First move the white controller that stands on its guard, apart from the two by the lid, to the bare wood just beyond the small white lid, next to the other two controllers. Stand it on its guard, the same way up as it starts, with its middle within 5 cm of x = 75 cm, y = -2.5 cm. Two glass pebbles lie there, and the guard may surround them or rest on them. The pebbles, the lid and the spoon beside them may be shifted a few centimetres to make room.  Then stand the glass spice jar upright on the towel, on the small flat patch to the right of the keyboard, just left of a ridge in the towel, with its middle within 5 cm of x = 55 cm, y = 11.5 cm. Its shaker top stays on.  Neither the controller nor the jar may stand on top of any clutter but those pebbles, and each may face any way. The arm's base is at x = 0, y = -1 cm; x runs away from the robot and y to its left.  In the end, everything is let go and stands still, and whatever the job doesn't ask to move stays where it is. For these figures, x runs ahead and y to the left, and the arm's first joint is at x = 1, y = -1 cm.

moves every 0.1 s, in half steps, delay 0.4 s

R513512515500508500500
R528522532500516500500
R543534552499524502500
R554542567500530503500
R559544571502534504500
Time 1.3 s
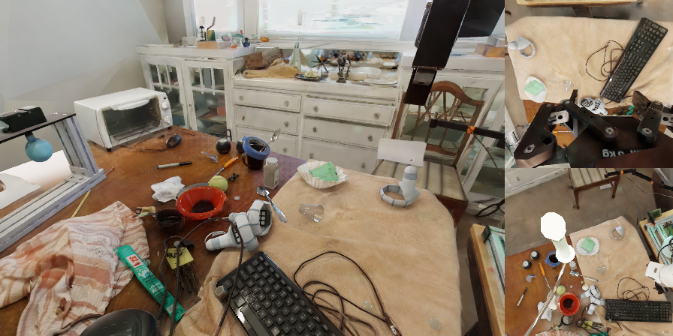C530 R552521332504599510448510415087e667456302

R561546571502534504500
R561544571503536505500
R561544571503536505500
R547532554503526505500
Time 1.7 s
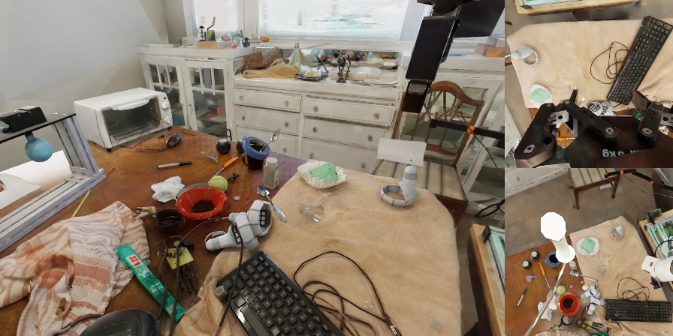C530 R557526338506600508440510420087e669457301

R548532555505526504500
R548534558505528504500
R555540569505532504500
R545530556505526504500
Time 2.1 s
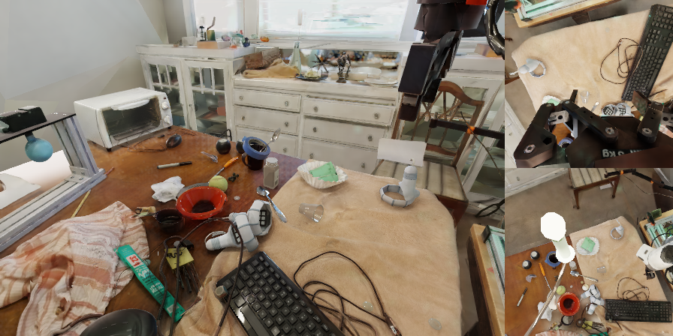C530 R565533348507600505428509431087e672458299

R547532557504526501500
R550534559504528501500
R555540569504532501500
R545532556504526501500
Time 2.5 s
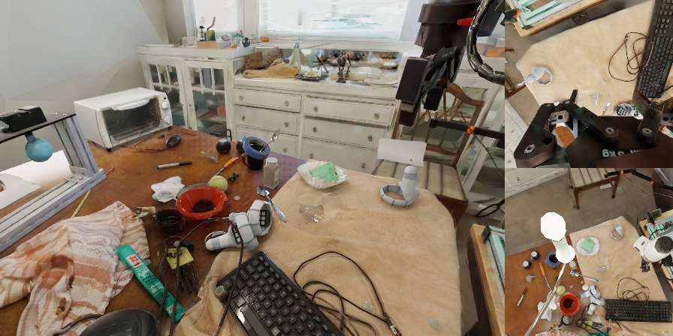C530 R571538355506600504420508440087e674459297

R547532557504526501500
R550534559506528502500
R555540569506532502500
R545530556504526501500
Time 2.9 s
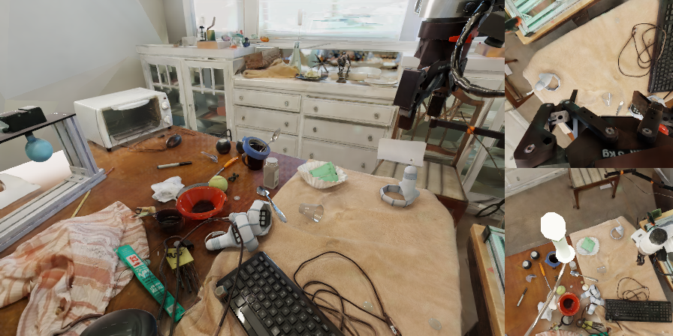C530 R578543363507600503413507451087e674460295

R550532557504526501500
R550534559504528501500
R555542569503532500500
R545534556503526500500
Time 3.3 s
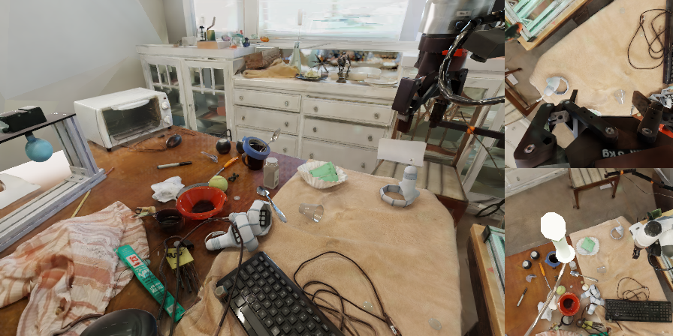C530 R585549371506600502408507462087e673460294

R544536560501526498500
R545540563503528500500
R553546572501532498500
R544538557501526498500
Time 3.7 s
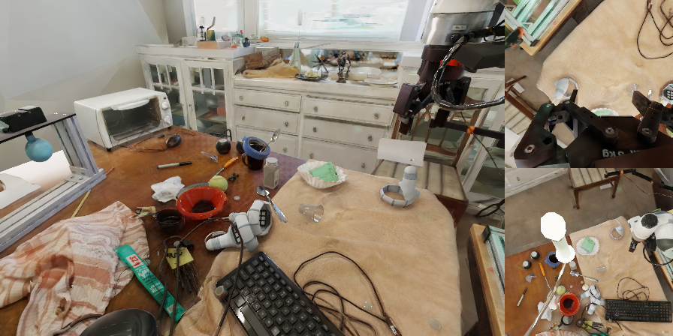C530 R592554378505600502404506474087e671459294

R546538558501526498500
R546540564501528498500
R554546570501532498500
R544538557502524497500
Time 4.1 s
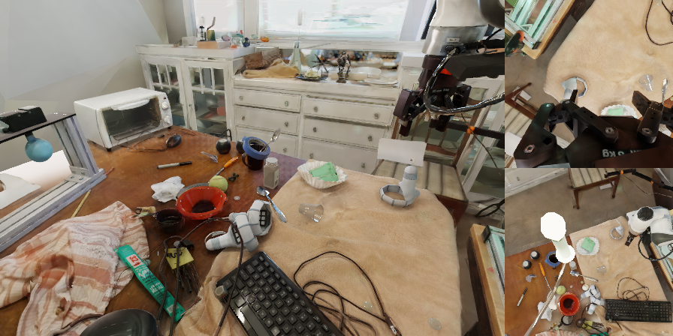C530 R598559386505600501401505487087e668458295

R546540558501526496500
R548542563501528496500
R554546570501530498500
R544538560501524498500
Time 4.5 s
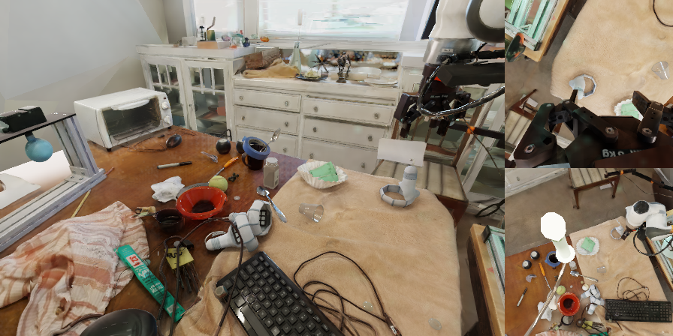C530 R604564393504600500400504499087e664457299

R537542554500520497500
R530542546501518496500
R527542544501516496500
R524540541501514496500
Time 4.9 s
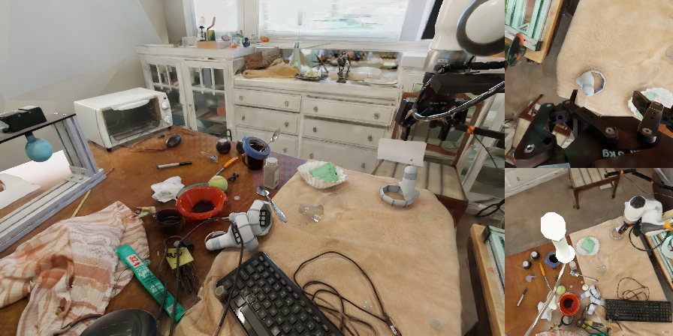C530 R611570400504600499401504512087e661455304

R522536537501512496500
R518526532501510496500
R515522527501508496500
R512520524502506497500
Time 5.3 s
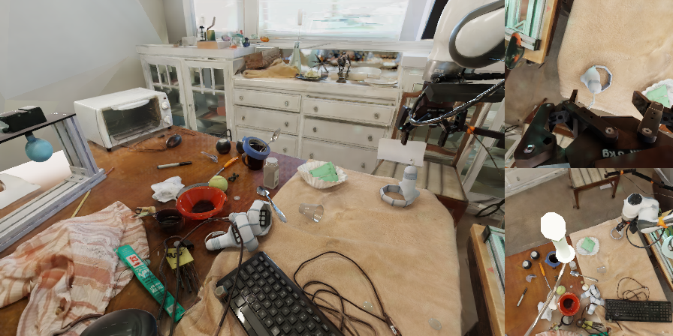C530 R615576405503600498402504519087e657454310

R511520521502504497500
R510520520
R511522519
R512518517
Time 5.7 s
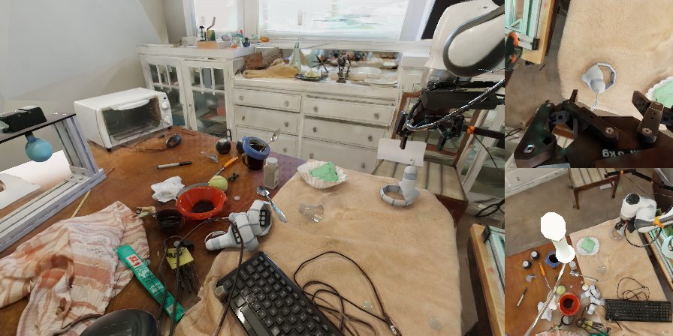C530 R616580407504600498403504523087e655453314

R512514514
R512508514
R510504513
R510502513
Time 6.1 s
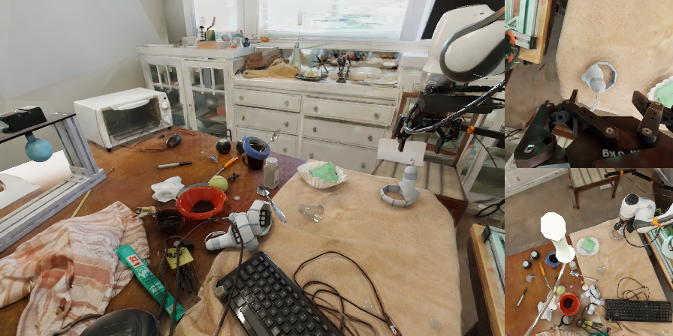C530 R616583408504600498403504523087e654453316

R510502513
R509502512
R504502508
R501500506
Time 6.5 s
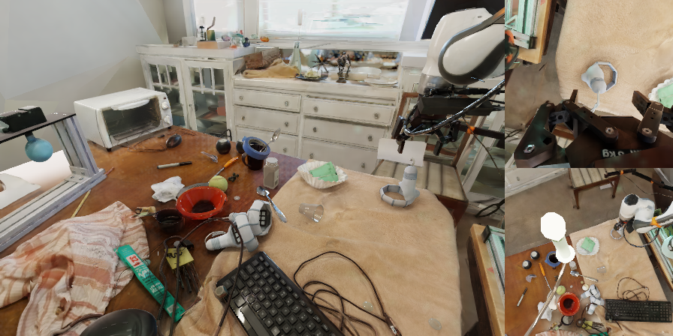C530 R617584408504600498403504524087e653453318

hold
hold
hold
hold
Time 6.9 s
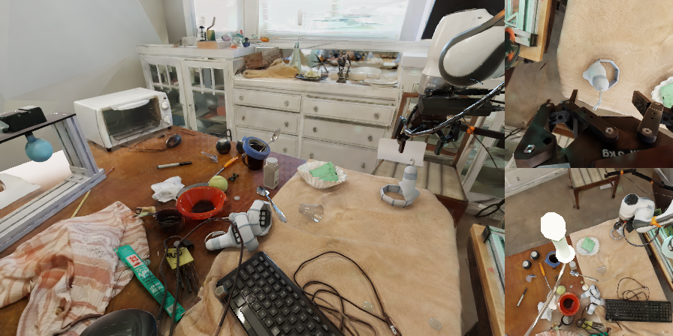C530 R618584410505600499403505524087e653453318

hold
R501524498
R500548500
R502576501501500498500
R503598500
R504580498
R505570497
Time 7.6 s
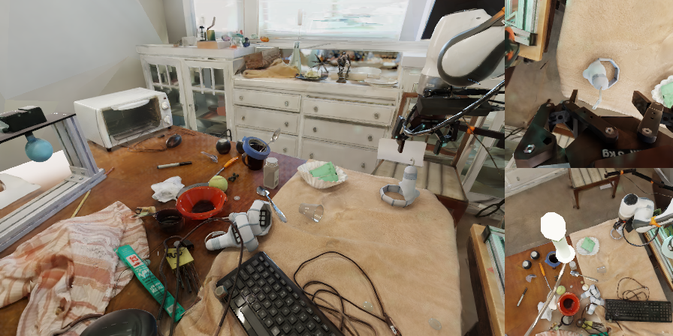C530 R618585410505600499403505525087e652453320

R506558499503500500500
R504538501503500500460
R506524499503500500460
R505510497502500501460
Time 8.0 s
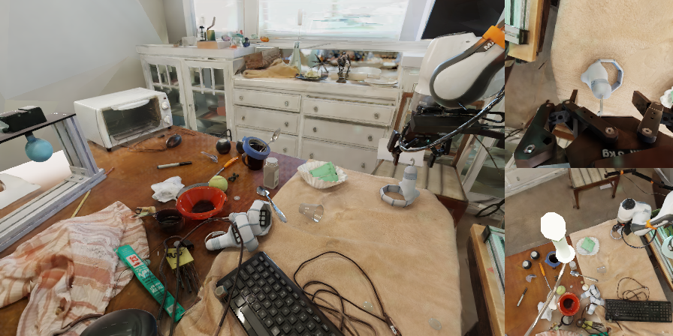C530 R618596411506600499403506524087e648454328

R505502497502500501460
R505498497502500501460
R504498495502500501460
R504498495502500501460
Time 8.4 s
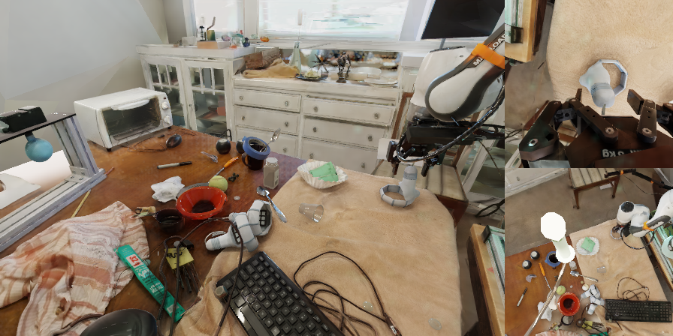C530 R618602411506600500403506524070e645455334

R502498494500500500464
R502498494500500500466
R502498494500500500466
R502498494500500500466
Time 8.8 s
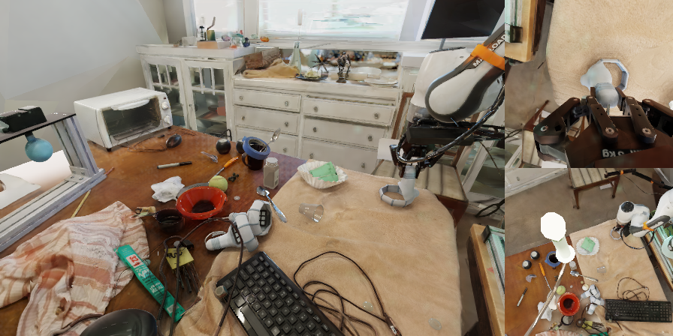C530 R618603411506600500403506524035e645455334

R501498496
hold
hold
hold
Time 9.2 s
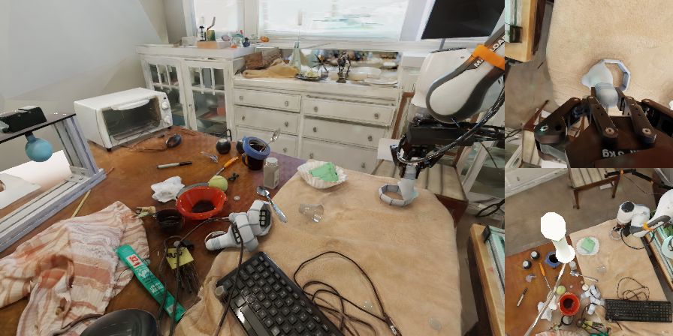C530 R618603411506600500403506524034e645455334

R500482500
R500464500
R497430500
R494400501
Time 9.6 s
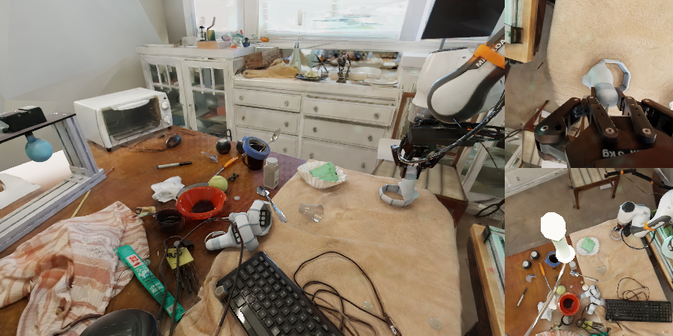C530 R618602411506600500403506524034e646455333

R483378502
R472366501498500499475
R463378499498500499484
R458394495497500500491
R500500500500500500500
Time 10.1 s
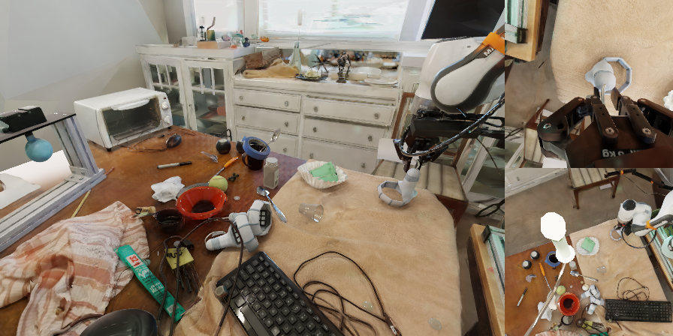C530 R618595411506600501403505525020e649454327

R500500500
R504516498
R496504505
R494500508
